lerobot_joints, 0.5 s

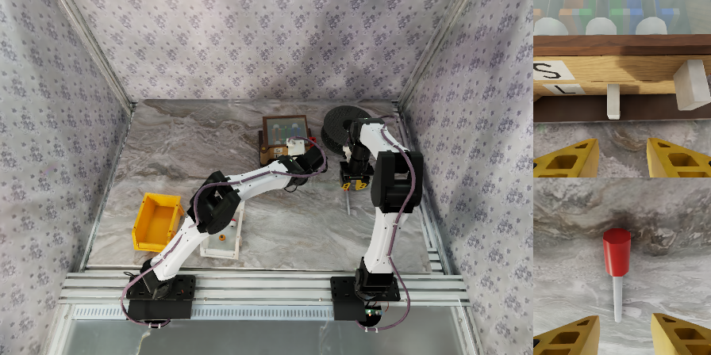R joints 0 121 91 -77 0 -1, 328 -302 57, -29 0 -96, 1 -100 0, 31. L joints -55 140 115 -35 -34 -47, 417 -101 67, 70 2 -71, 5 -100 2, 28. Camera -138 -15 952, 49 1 -87, 1 -100 0
{"right_j1.pos": 0.2, "right_j2.pos": 121.1, "right_j3.pos": 91.4, "right_j4.pos": -77.2, "right_j5.pos": -0.4, "right_j6.pos": -1.1, "right_grip.pos": 34, "left_j1.pos": -55.4, "left_j2.pos": 139.7, "left_j3.pos": 114.8, "left_j4.pos": -35.2, "left_j5.pos": -34.5, "left_j6.pos": -47.1, "left_grip.pos": 30}

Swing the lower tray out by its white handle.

{"right_j1.pos": 0.2, "right_j2.pos": 121.1, "right_j3.pos": 91.4, "right_j4.pos": -77.2, "right_j5.pos": -0.4, "right_j6.pos": -1.1, "right_grip.pos": 35, "left_j1.pos": -54.9, "left_j2.pos": 140.6, "left_j3.pos": 115.7, "left_j4.pos": -35.9, "left_j5.pos": -35.2, "left_j6.pos": -46.4, "left_grip.pos": 29}
